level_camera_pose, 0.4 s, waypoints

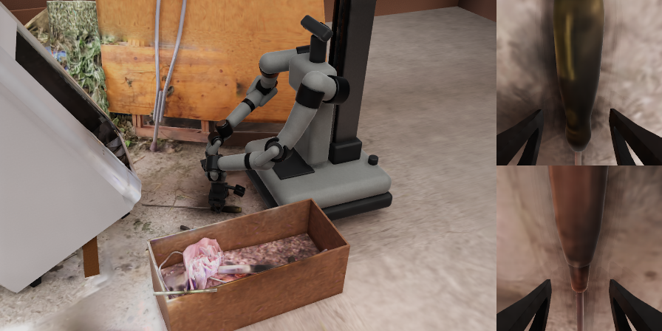R -145 1288 1790, 12 99 -2, -92 10 -38, 51. L -121 1298 1591, 2 100 0, -11 0 -99, 55. Camera 1323, 0 56 83, 100 0 0
R464822697512599498408510462051 L470825648502600500489500401055

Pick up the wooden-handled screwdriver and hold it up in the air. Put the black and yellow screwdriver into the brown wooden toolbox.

R464825697511599499408510461007 L468827648500600499489499401012
